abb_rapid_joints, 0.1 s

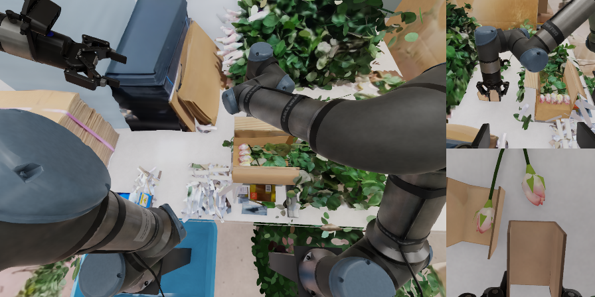R joints -59 -122 -92 -55 92 -244, 623 -71 52, 0 4 -100, -100 -8 0, 44. L joints -48 -91 -85 -140 46 146, 460 288 418, 7 -86 -50, -100 -9 1, 88. Camera 69 2 761, 46 4 -89, 5 -100 -3
T_ROB_R: MoveAbsJ [-58.6,-122.0,-92.1,-55.0,92.0,-243.7], vmax, fine, tool0;
T_ROB_R: g_MoveTo 44.5;
T_ROB_L: MoveAbsJ [-48.1,-91.5,-85.2,-139.6,46.2,145.5], vmax, fine, tool0;
T_ROB_L: g_MoveTo 87.6;

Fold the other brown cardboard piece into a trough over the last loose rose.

T_ROB_R: MoveAbsJ [-59.6,-121.0,-95.7,-51.6,95.4,-251.4], vmax, fine, tool0;
T_ROB_R: g_MoveTo 34.4;
